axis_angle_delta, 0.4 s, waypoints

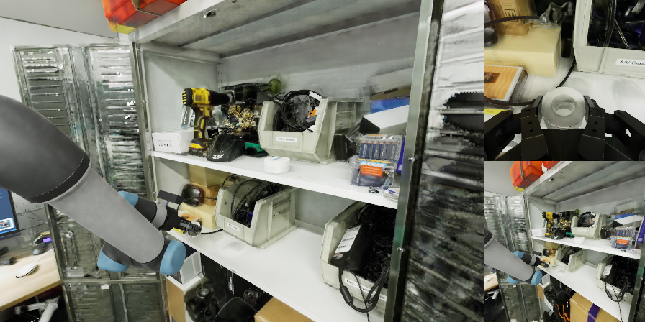R 760 318 71, 82 0 -58, 0 -100 1, 47. Camera 254 -301 473, 77 60 -21, 60 -80 -3

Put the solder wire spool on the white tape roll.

position: -0.4 -3.5 5.7; rotation: 0.25 -0.97 0.03 0.4; gripper: 0.7
